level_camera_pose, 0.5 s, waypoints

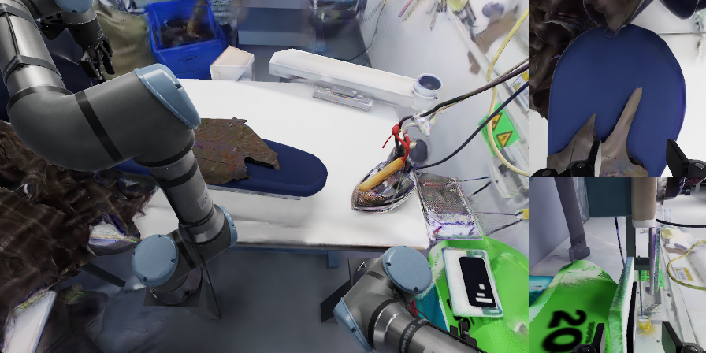R 586 983 64, 33 13 93, 4 -99 12, 52. L -461 614 701, -1 99 -14, 3 14 99, 59. Camera 953, 1 86 51, 100 -1 0
R647746266533513593504401512052 L385653425499599486503514599059

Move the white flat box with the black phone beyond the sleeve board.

R654750279539500592500400500052 L385653425499599486503514599060
